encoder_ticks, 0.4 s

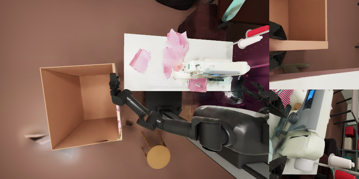R joints 31 -7 -59 -138 -1 43 78, 267 -440 232, 75 32 -58, 37 -93 -3, 92. L joints 1 39 39 -59 -9 33 -53, 314 720 5, 54 4 -84, 8 -100 0, 25. Camera 237 655 965, -4 -13 -99, 1 -99 13
2405,1974,1374,473,2032,2540,2939,92,2065,2494,2491,1379,1948,2422,1440,25

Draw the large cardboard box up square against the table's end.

2405,1974,1374,473,2032,2540,2939,92,1948,2502,2412,1422,1928,2453,1477,8
